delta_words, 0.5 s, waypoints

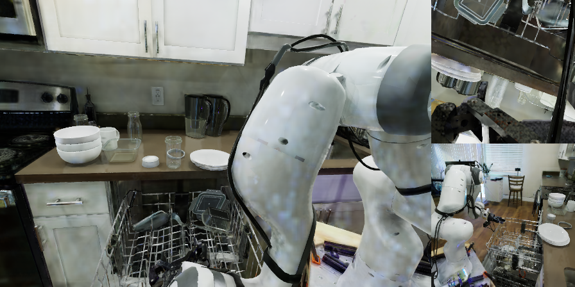R -71 473 447, -16 21 96, -91 35 -23, 85. Camera 419, 2 34 94, 100 -6 0

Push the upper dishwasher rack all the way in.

R right 20 down 30 near 70 tipnear 5 ccw 1 tipright 6 open 1
